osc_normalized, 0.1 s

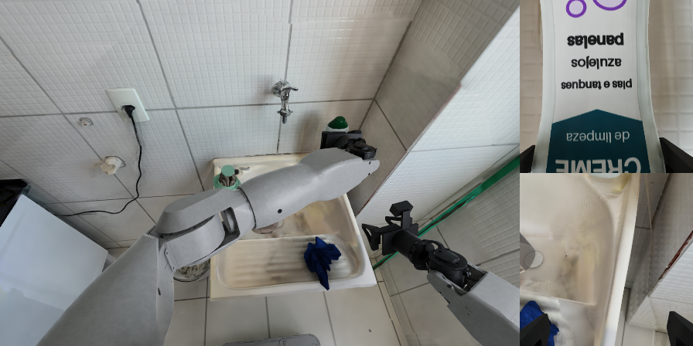R 419 -314 150, 78 15 -60, 18 -98 -1, 76. L 699 -244 234, 87 -6 -49, 7 100 0, 73. Base. Head -5 55. Camera 166 55 783, 59 -6 -81, -9 -100 1

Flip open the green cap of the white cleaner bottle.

[-0.015, 0.038, 0.042, 0.010, -0.010, 0.030, -0.23, -0.048, 0.021, 0.008, 0.001, 0.000, -0.061, 0.29, 0.000, 0.000, 0.000, 0.000, 0.000]
